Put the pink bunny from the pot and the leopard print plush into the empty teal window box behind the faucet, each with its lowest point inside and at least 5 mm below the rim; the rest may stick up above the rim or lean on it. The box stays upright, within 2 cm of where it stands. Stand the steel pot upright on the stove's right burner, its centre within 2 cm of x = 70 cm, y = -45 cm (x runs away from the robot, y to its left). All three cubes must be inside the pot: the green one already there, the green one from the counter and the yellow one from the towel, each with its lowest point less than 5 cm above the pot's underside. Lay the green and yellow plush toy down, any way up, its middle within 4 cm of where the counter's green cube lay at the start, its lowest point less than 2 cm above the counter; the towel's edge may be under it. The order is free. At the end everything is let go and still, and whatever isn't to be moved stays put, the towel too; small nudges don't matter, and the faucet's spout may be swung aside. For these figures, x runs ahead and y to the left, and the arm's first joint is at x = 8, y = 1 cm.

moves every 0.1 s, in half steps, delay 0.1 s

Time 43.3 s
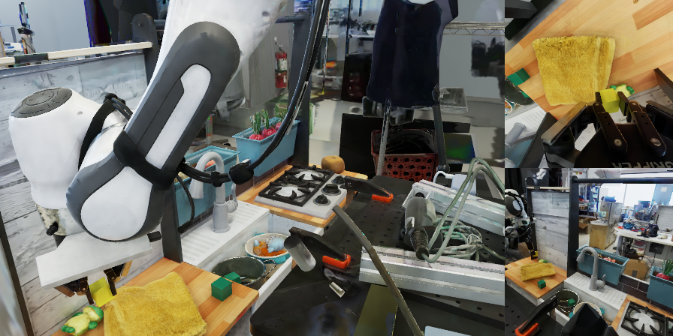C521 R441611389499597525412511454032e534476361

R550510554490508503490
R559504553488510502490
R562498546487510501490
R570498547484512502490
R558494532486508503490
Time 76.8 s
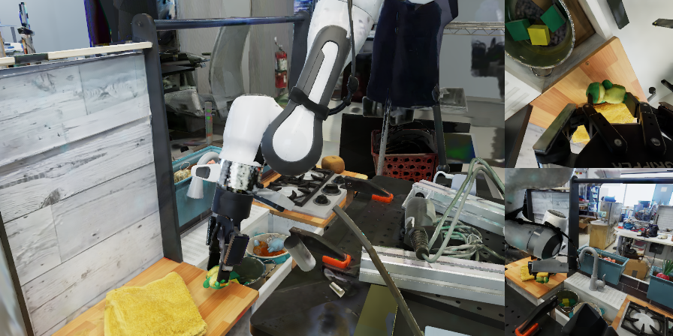C521 R485623415480593469541479411057e569476443

R493518484502490505490
R492516486502490505490
R491514486502490505490
R489514485502490505490
R489514485502490505490
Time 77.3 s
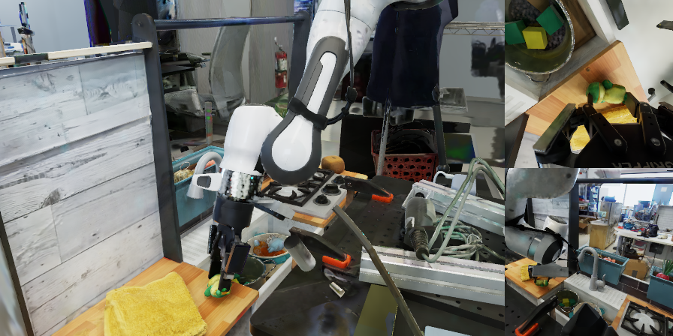C521 R485628415480593468541478411057e568480444

R489510485504490506519
R489504485503490508519
R489500485503490508519
R491500486502490507512
R491498486502490507500
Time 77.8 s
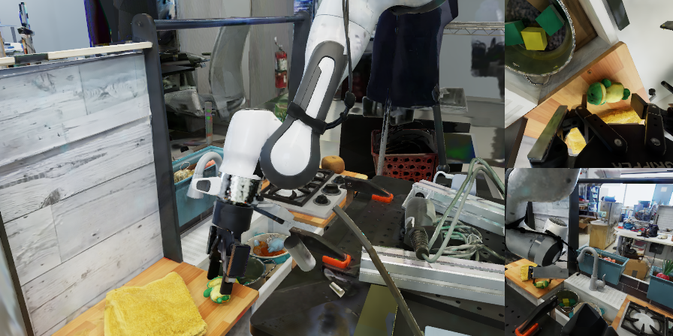C521 R485630415481593468541478412074e567482444

R491496486502490507500
R491496486502492505500
R494496489503496503500
R498496493
R503496499
